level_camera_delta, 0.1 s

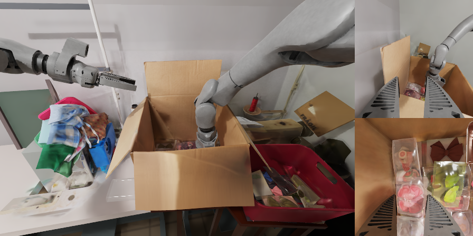R 153 571 461, 18 98 7, -98 17 4, 76. L -171 184 515, 90 35 26, 30 -7 -95, 68. Base. Camera 653, 0 54 84, 100 1 0

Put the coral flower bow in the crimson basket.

R501509500500500500502 L500500500500500500501
